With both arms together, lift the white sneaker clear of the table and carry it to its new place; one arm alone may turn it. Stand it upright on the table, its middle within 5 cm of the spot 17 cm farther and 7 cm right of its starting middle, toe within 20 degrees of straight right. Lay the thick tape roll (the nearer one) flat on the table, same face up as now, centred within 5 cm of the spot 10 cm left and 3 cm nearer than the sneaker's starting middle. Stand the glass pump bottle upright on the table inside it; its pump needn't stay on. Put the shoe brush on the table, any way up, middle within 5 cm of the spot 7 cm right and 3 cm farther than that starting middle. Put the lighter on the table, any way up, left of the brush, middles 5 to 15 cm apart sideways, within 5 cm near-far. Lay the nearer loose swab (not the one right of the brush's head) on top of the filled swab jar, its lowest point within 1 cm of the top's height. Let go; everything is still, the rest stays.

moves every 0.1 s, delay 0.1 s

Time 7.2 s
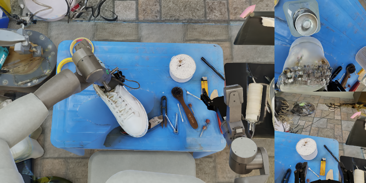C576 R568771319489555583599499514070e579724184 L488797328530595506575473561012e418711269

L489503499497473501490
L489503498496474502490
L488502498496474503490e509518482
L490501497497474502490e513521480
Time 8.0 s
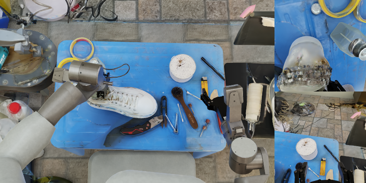C576 R568771319489555583599499514070e579724184 L479799327514598514515483597012e423723257

L497523498499494501490e515512490
L501523497
L500517498
L499513499
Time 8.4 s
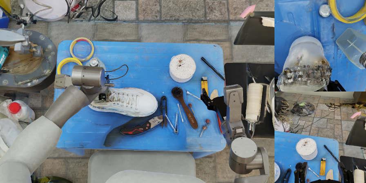C576 R568771319489555583599499514070e579724184 L478807326512598514508485598012e427726254

L499507500500499500523
L500503499500499500523
L500501499500500500518
L500502498
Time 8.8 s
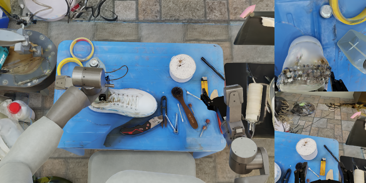C576 R568771319489555583599499514070e579724184 L478809327512598515508484598032e428726254

L499502498
L499502498
L499501499
hold
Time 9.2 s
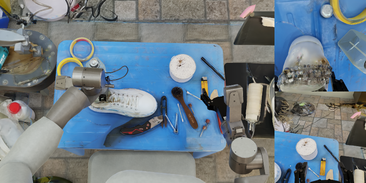C576 R568771319489555583599499514070e579724184 L478809326512598515508484598034e428727254

Le503503497
Le503503497
L501501499
L500500499
hold
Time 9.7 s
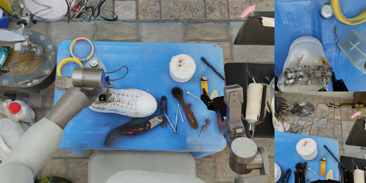C576 R568771319489555583599499514070e579724184 L478809326512598515508484598034e429727253

hold
hold
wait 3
L500492499
L498484498
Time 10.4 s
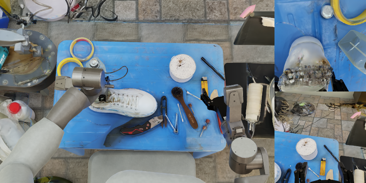C576 R568771319489555583599499514070e579724184 L478809326512598514508485599034e428727253

L495469497
L493459495
L491460499503505502500
L489467504506511503500
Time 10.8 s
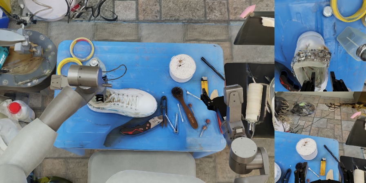C576 R568771319489555583599499514070e579724184 L477797324512598514509485598034e423725252

L487477506508520506500
L485483507509525508500
L484488508510526508500
L484491509510526508500e474480503
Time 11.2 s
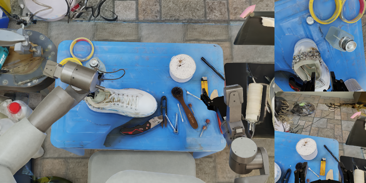C576 R568771319489555583599499514070e579724184 L472788326510597522538476589034e415720253

L484496508510527508500e474479502
L484497508510527508500
L483501507509526508500
L484503507509526508500
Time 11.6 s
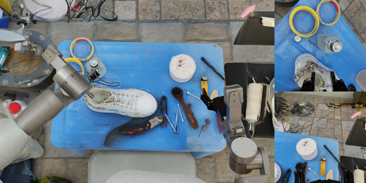C576 R568771319489555583599499514070e579724184 L466786330510594532571471564034e406713253

L484506507509526508500
L484507506509526508500
L483510506509526508500
L482513506509526509500
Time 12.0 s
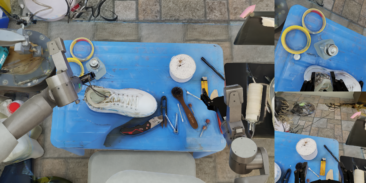C576 R568771319489555583599499514070e579724184 L461788333514590541592473527034e399707251

L482517506509525509500
L482518505509525508500
L481521505508526508500
L480524505508525509500
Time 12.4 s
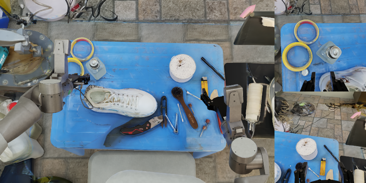C576 R568771319489555583599499514070e579724184 L456794336522585547598483486034e395703249

L481525505508524508500
L482525505507523507500
L484519504505516506500
L489513504504510504500e503504501
